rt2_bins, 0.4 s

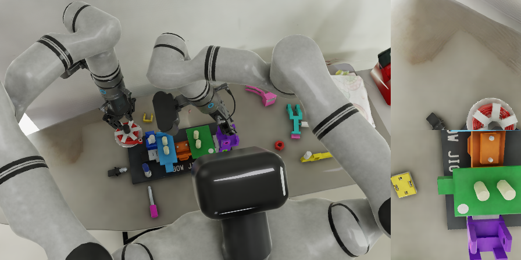R 329 -85 126, 1 -43 -90, 100 2 0, 27. L 386 179 143, 1 1 -100, 65 -76 0, 27. Camera -61 85 870, 47 -9 -88, -20 -98 0

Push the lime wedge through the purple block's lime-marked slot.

0 127 127 127 132 125 121 148 128 128 128 128 128 128 140
